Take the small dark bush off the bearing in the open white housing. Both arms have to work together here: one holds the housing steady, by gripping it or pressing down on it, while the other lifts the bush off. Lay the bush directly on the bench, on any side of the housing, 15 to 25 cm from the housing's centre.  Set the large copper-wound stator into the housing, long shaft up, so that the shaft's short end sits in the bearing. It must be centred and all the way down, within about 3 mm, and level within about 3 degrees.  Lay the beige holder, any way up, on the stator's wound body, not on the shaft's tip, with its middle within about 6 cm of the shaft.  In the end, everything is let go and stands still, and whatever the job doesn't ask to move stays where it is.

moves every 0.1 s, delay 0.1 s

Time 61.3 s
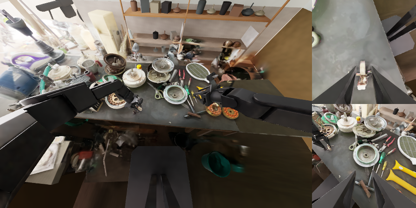C559 R554594323456565562581500558040e637533259 L469640322546587482462501408036e406557287

L503507498
L504507497
L503507498
L501504499
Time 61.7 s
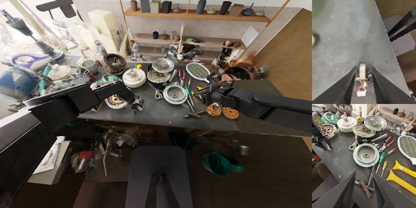C559 R554594323456565562581500558040e637533259 L470643321546587482462501408036e407558287

hold
hold
hold
L500500502500499501495
L501500505500499501495
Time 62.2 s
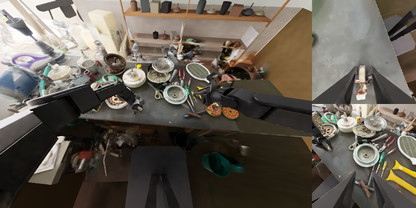C559 R554594323456565562581500558040e637533259 L470643321546587481462500408036e408559287

L503498504500500499490
L501498504500500499490
L499498503501500500490
L499498503501500501490
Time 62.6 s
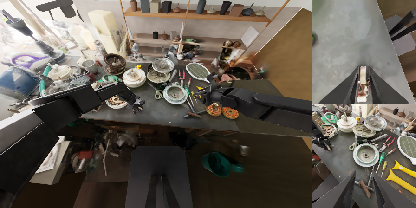C559 R554594323456565562581500558040e637533259 L471644321547586481462500407023e409559288

L501490503501500500490
L501484505501500500491
L501469504500500499493
L502455505501500499495
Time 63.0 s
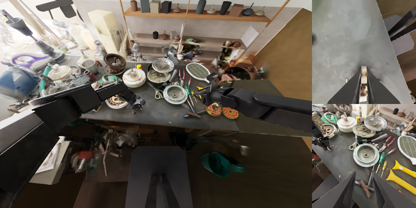C559 R554594323456565562581500558040e637533259 L472641319545587478462496407010e407558288

L495451513504500499495
L491454515504500498495
L489469512503493499505e482480497
L488481511503487500500e480486491
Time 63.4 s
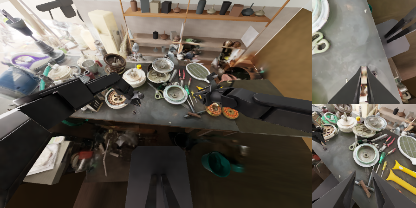C559 R554594323456565562581500558040e637533259 L471627323547586481465499406010e403554287

L480491508503485503500
L482494507502482501500
L482497505502482500500
L481500504502482500500
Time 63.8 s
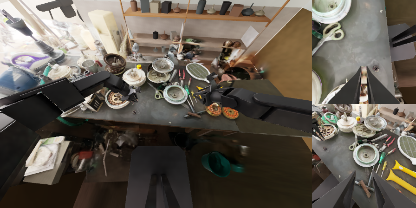C559 R554594323456565562581500558040e637533259 L466623328548588496487503401010e396551282

L480499506502482500500
L480497507502482500500
L481497507502481500500
L481498506502482500500
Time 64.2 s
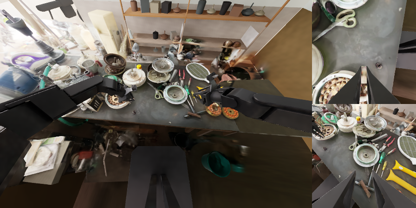C559 R554594323456565562581500558040e637533259 L459624332546588512515505401010e391552275

L481498505502482499500
L481498507502481499500
L480498506502482500500
L481498506502482500500
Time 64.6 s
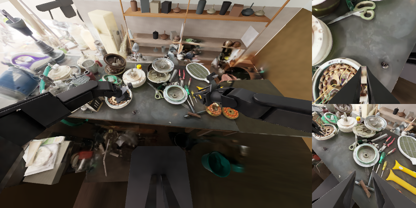C559 R554594323456565562581500558040e637533259 L451626336539588528544509411010e387554268

L482497507502482500500
L482497506502482500500
L489496503501489499500
L490496501501491499500
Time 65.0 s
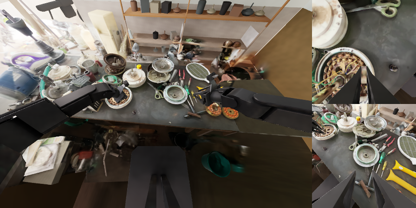C559 R554594323456565562581500558040e637533259 L445626339532587538562511423010e385556264

L488496505501489500500
L488497504501490500500
L492497502501494500500
L494496501501494500500
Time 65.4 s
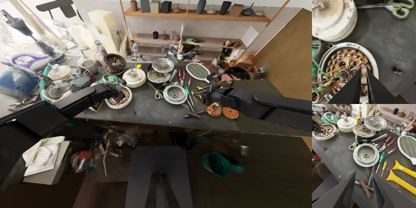C559 R554594323456565562581500558040e637533259 L442626341526587542572512431010e385557262

L493496502501493499500
L494496502501493499500
L493497503501493500500
L495496503501494499500
